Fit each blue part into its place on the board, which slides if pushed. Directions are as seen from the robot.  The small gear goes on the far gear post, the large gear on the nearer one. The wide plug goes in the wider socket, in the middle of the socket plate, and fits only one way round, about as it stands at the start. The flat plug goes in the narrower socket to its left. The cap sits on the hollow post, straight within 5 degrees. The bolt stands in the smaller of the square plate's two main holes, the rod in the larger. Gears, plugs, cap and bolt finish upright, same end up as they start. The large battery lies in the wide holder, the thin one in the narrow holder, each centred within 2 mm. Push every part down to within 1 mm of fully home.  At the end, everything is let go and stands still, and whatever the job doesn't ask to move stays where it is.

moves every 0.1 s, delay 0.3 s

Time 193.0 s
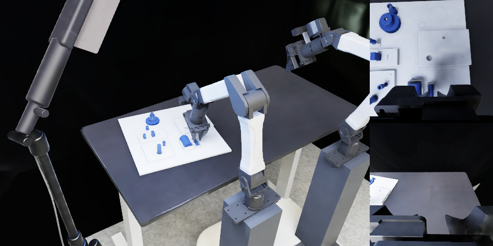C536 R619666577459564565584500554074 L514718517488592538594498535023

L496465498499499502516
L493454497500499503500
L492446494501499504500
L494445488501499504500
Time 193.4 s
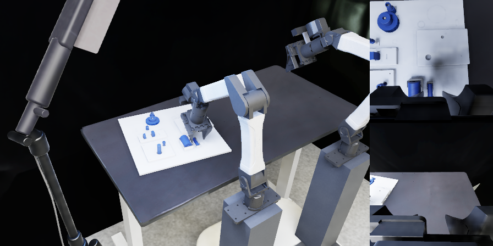C536 R619666577459564565584500554074 L515716517490593537594497535051

L497448481
L498453477
L498457472
L498458469
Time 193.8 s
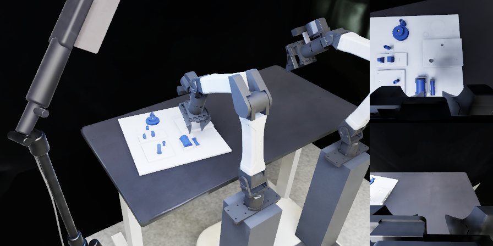C536 R619666577459564565584500554074 L512702516487591539594499535050

L498460465
L499461464
L502470473
L504478484
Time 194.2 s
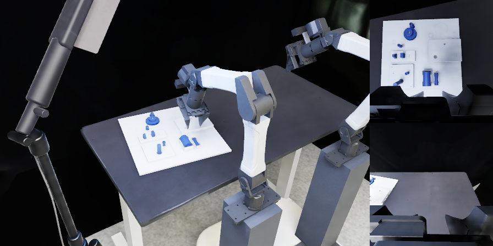C536 R619666577459564565584500554074 L509693508485592537593500537050

L506485493
L505487497
L504487499
L503487499
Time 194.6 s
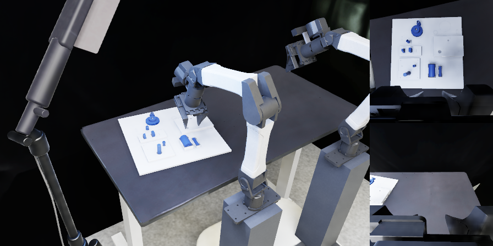C536 R619666577459564565584500554074 L508689503485592535593501537050

L502488500
L502490499
L502494500
hold
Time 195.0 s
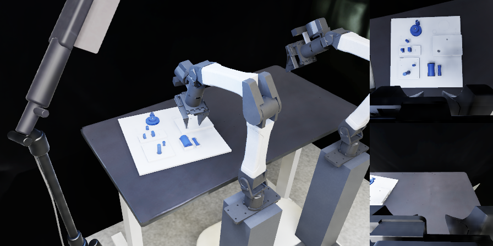C536 R619666577459564565584500554074 L509688502485592536593500537050

hold
hold
hold
hold
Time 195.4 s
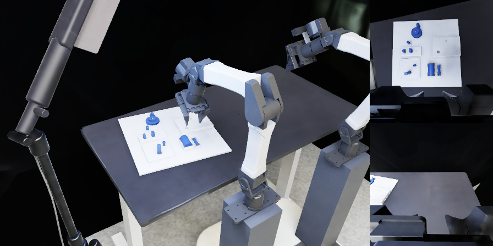C536 R619666577459564565584500554074 L509686502485592537593501536050

hold
hold
hold
hold
